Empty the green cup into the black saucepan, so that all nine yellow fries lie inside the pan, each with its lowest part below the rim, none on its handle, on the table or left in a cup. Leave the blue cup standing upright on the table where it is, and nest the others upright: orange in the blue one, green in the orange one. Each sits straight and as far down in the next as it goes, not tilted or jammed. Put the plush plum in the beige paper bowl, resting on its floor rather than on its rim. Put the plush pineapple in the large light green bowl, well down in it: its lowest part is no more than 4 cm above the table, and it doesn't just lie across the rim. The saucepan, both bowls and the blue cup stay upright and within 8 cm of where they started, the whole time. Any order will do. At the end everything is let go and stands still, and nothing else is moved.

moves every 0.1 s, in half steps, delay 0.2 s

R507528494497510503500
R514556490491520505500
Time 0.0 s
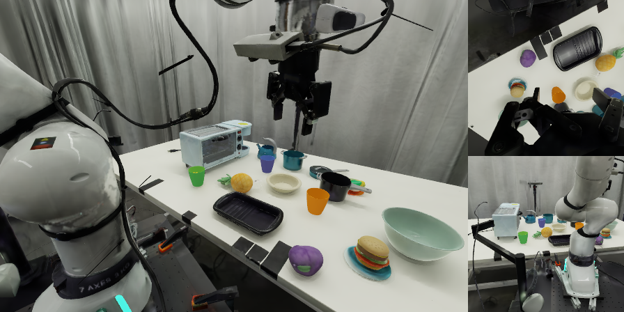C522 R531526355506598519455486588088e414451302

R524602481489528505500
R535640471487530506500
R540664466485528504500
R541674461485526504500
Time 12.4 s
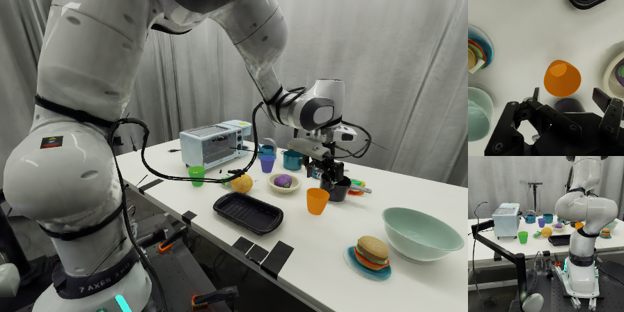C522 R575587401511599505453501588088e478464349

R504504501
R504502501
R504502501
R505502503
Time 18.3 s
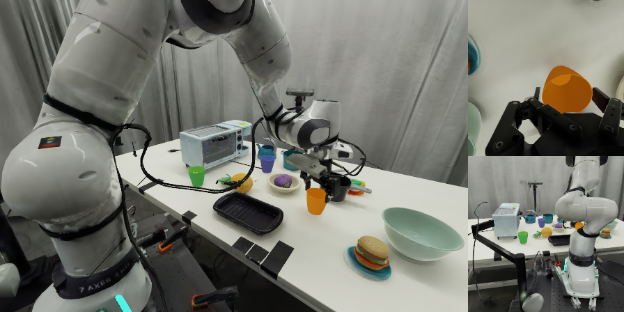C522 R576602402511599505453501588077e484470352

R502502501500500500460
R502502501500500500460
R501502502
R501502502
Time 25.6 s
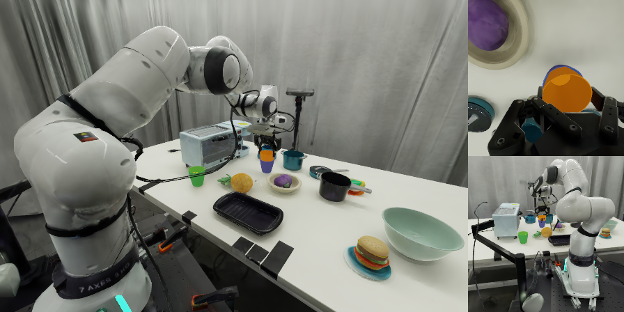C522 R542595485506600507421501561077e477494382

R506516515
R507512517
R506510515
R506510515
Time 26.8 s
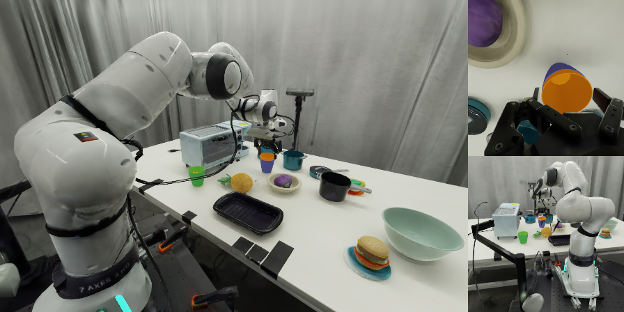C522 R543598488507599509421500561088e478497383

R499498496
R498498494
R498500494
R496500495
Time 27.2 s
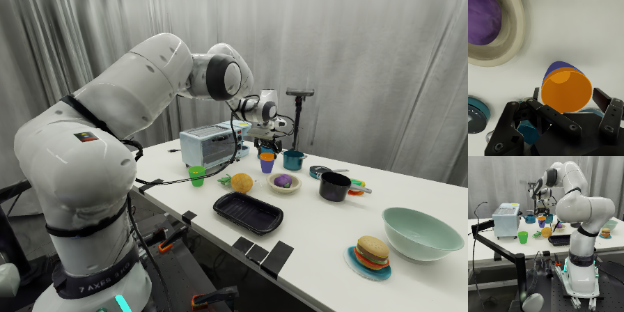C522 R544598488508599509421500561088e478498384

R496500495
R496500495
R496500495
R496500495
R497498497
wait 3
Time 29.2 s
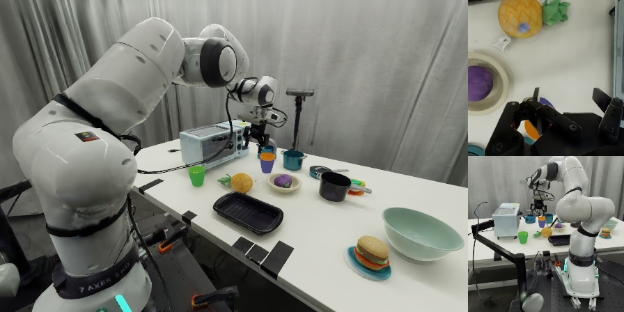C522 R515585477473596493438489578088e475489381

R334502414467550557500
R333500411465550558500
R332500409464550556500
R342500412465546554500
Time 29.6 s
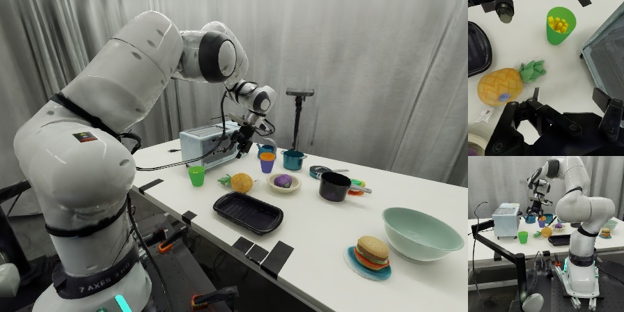C522 R490587467443581487461487591088e475486379

R353500415466542549500
R381498426472536539500
R407494437475530530500
R444490456484520515500
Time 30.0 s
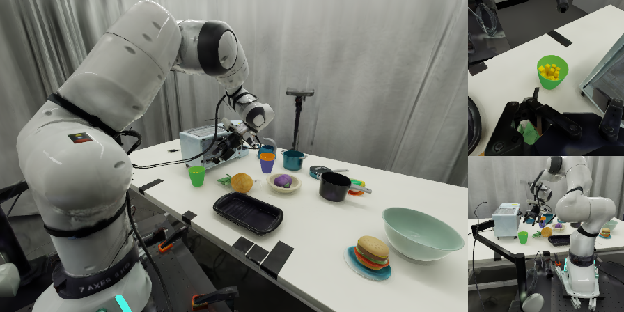C522 R468589458420560489482494598088e475482375

R471488473489514505500
R489488484494510500500
R496488493495508497500
R498492494495506495500
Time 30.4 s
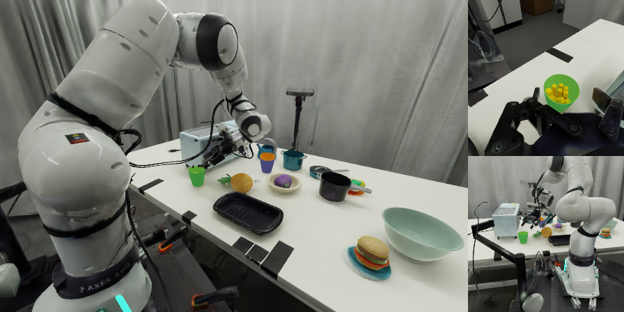C522 R461589453415552491488498599088e476480373

R499494496495506495500
R501498496496504495500
R503502497
R503504497
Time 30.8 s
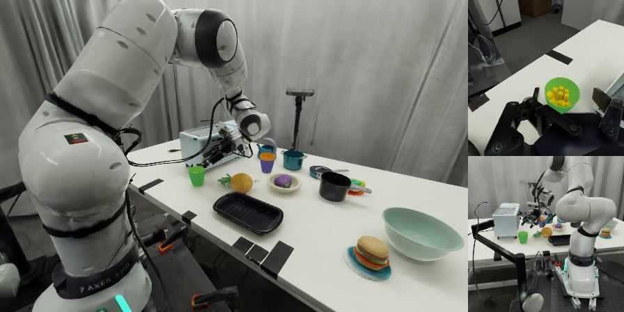C522 R460587453415552492491500600088e475478372

R503506497
R503506497
R504506499
R502504499
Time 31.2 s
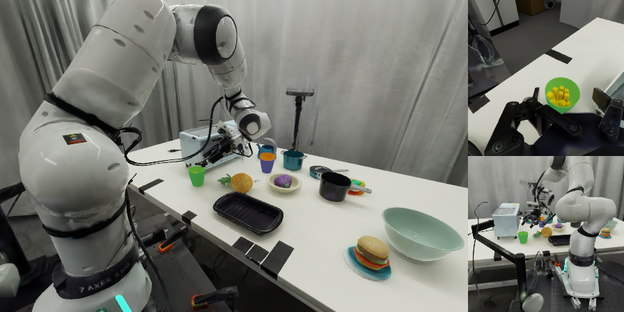C522 R461587452416553493492500600088e475477371

hold
hold
hold
R491512505
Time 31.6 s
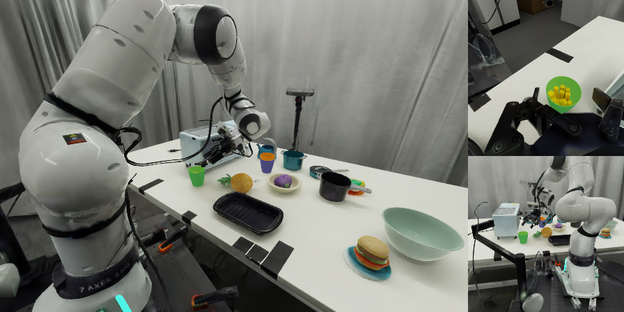C522 R461588452416554492491500600088e475477371

R481524507
R471534506
R466544504
R466544504
R468542503
R473536506
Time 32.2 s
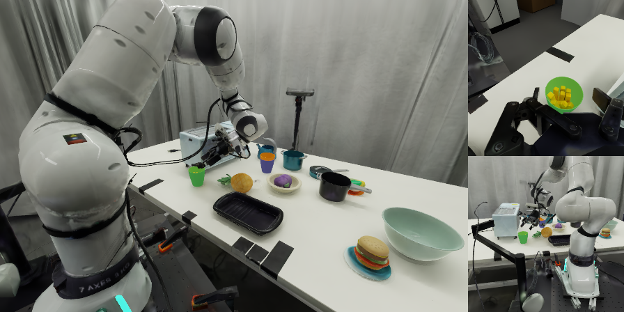C522 R457591452417555492491501600088e475478372

R477532507
R479528506
R479528508504502505500
R479526508504502505500
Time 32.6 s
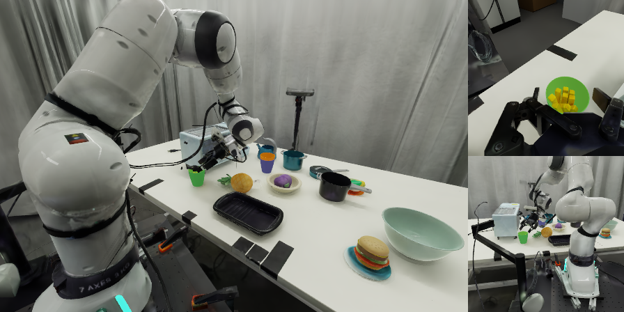C522 R454595451417555491491502600088e474479373

R477526509505502505500
R481524507505502505500
R485522506505500505500
R487522504
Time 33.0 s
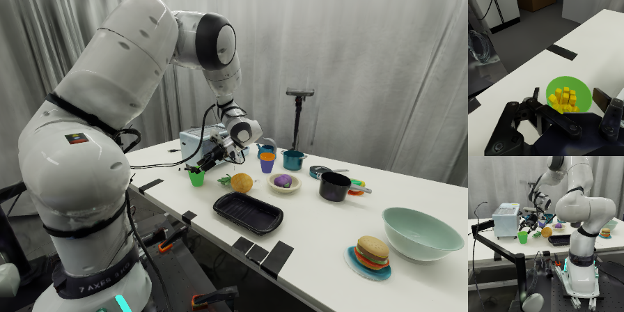C522 R452597452417555492491502600088e474479374

R488522503
R488522503
R488522503
R492520502
R496518499
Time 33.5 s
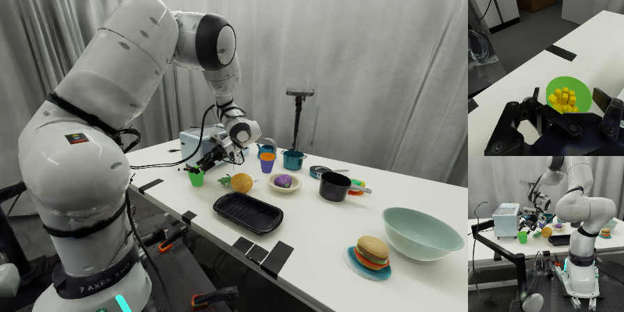C522 R451597452416554492491500600088e474480374

R500512500
R503500503
R506492507
R507488509
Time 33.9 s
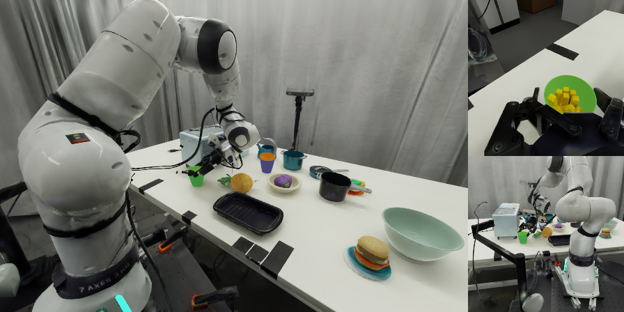C522 R450601451416553492491501600088e475481375

R504488507
R501488504
R500490500
R499492496
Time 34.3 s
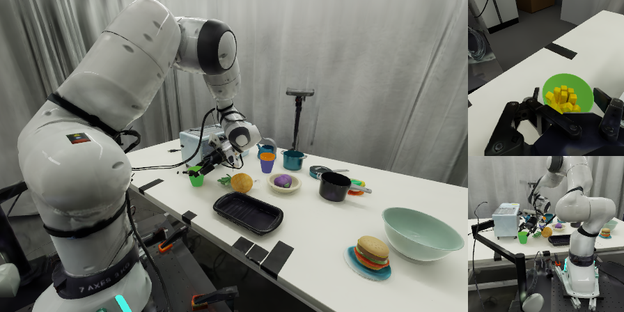C522 R451600453416553493491499600088e475481375

R499494496
R498494494
R498496494
R498496494
R498498494
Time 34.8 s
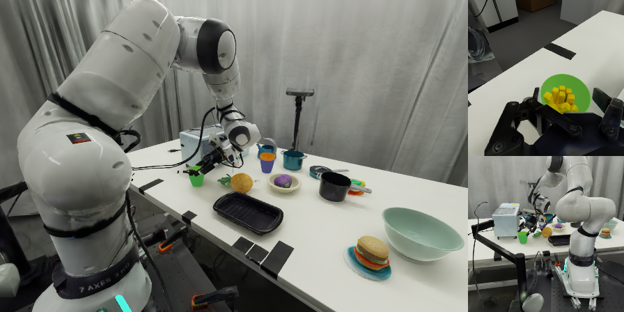C522 R451600453416554493491499600088e474481375

R499498496
hold
hold
hold
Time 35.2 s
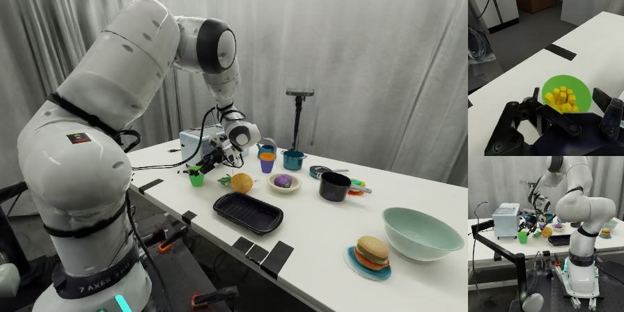C522 R451599452416553492491499600088e474481375

R499500498498502499460
R499500498498502499460
R499500498498502499460
R499500498498502499460
R498500501500500500460
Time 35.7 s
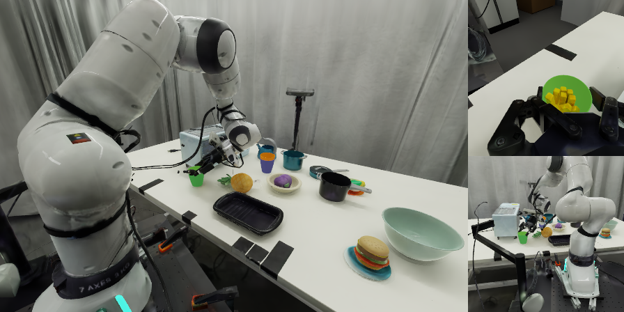C522 R451599452416553492491500600077e474481375

R500500500500500500460
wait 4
R501476502
R501452502
R510416499499502498490
R521390494499506496490
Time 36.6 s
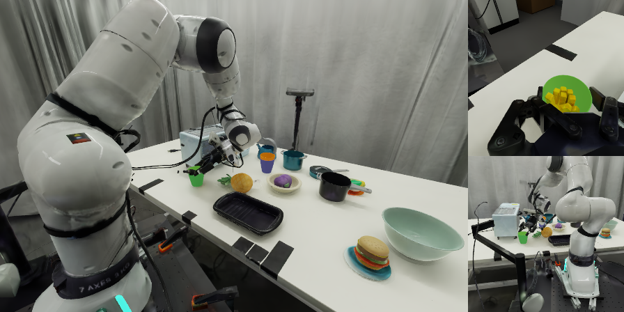C522 R451598452416553493491500600077e473479374

R563380482495516489490
R605378468493524483490
R641396455492532479490
R662416447491536477490
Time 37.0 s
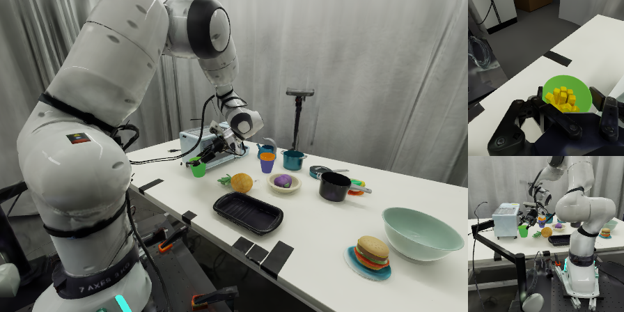C522 R458583453418558496497502600077e471472368

R671440443488536474490
R671458443486536473490
R669474445484536473490
R671482451485536471490
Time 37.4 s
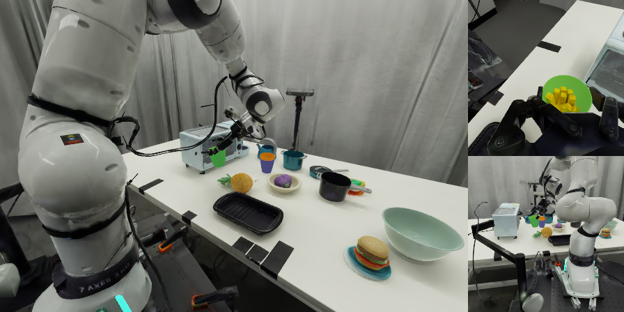C522 R483570446427567510517505598077e469463358

R677492458485538469490
R685496464486538466490
R688500467486538466490
R690502466486536466490
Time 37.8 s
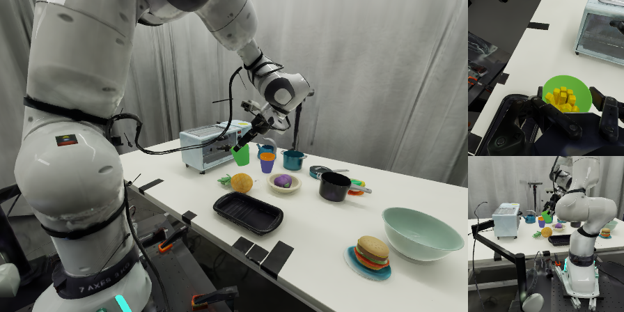C522 R508567438439577519538507592077e469461353

R692506466484536467490
R694510467484538467490
R699518470484538467490
R702528471485538469490
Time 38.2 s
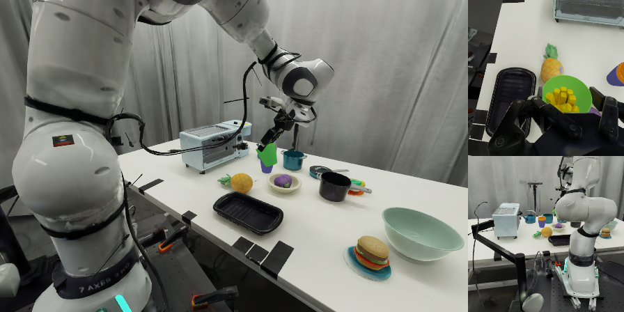C522 R535564431457587525557505582077e472461350

R704536471483536470490
R704542473483536470490
R706546472483536470490
R707548474483536470490
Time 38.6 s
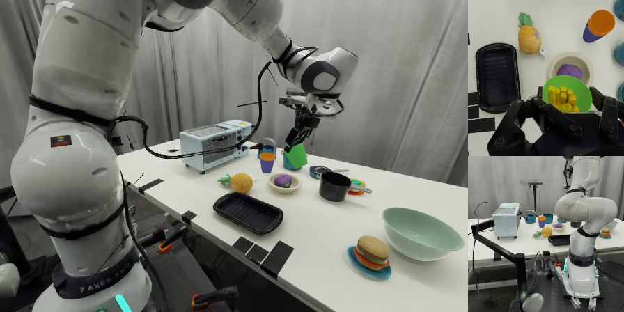C522 R562564425476593527574499568077e477464351

R706554472483536470490
R708560472483536470490
R693570476483532471490
R677578480484528473490
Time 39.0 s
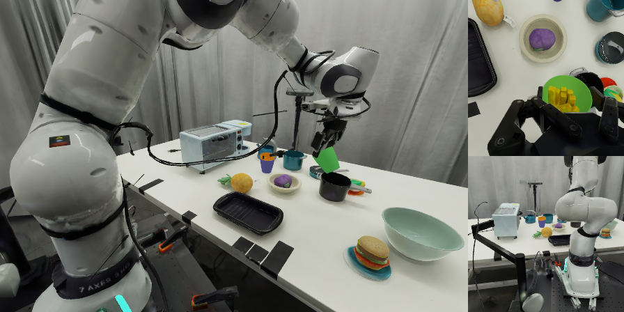C522 R588567418495597524586492551077e484472355

R635580491488520479490
R601580498489512484490
R564564505493506490490
R543544506494500493490
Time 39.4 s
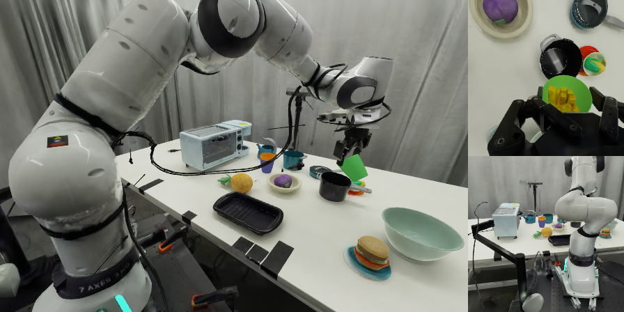C522 R607575414508598519591485539077e492482358

R531530506495498495490
R524522505495498497490
R521522502
R519526501495496497490
